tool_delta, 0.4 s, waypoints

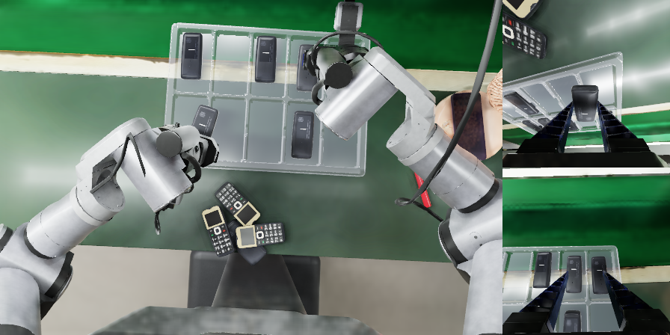R 167 752 277, 4 82 58, 100 0 -6, 67. L -114 782 103, 9 98 20, -95 2 31, 47. Camera 854, 0 100 5, 100 0 0

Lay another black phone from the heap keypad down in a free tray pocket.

R500500500500500500501 L496520504496501484484
